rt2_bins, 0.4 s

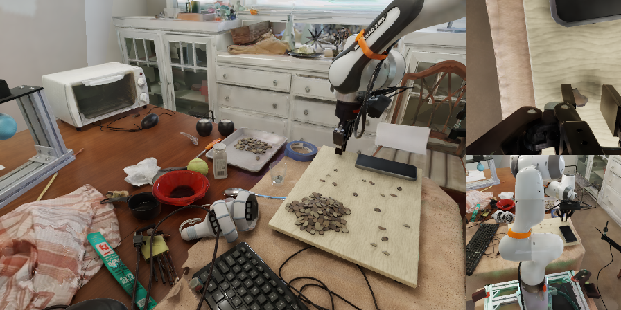R 495 -313 60, -3 1 -100, 12 99 1, 27. Camera 382 535 501, 46 -73 -51, -85 -53 0

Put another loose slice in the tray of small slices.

0 127 128 127 128 128 129 176
